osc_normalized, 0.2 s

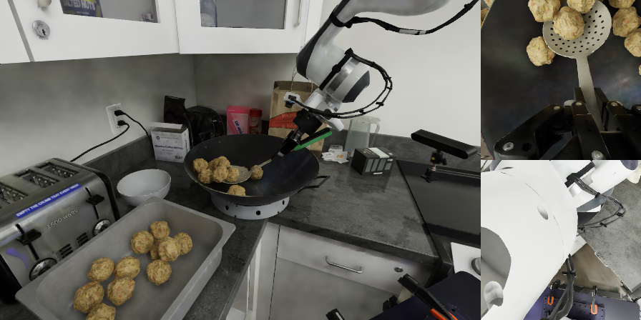R 576 -22 170, 16 60 -78, 79 -56 -27, 17. Camera 47 362 492, 80 -39 -46, -44 -90 1

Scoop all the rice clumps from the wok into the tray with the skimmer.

[0.005, -0.009, 0.091, 0.024, -0.013, 0.001, 1.00]
